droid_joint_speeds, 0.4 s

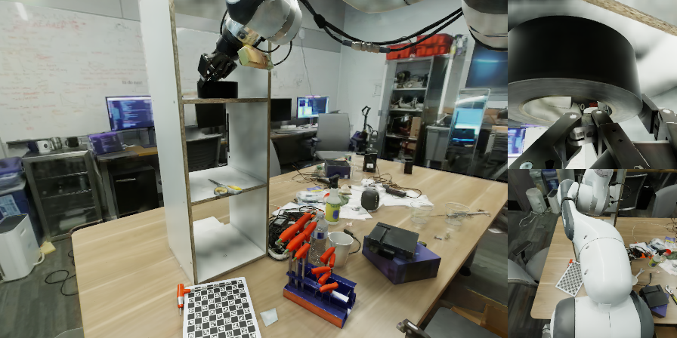R joints -21 19 31 -80 7 139 -22, 803 94 659, 66 27 -70, -38 92 0, 30. Camera 82 436 628, 78 -56 -29, -58 -81 0

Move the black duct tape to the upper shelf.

[0.01, 0.00, -0.01, 0.01, -0.02, -0.01, 0.01, 0.32]
